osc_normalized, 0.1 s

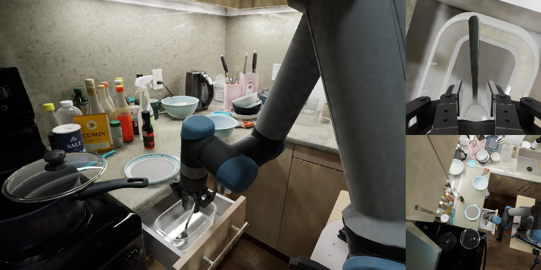R 465 42 -39, 20 -12 -97, -93 -35 -15, 26. Camera 103 429 420, 58 -71 -39, -77 -63 0

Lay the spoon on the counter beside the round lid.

[0.007, -0.003, -0.033, 0.000, 0.000, 0.000, 0.39]
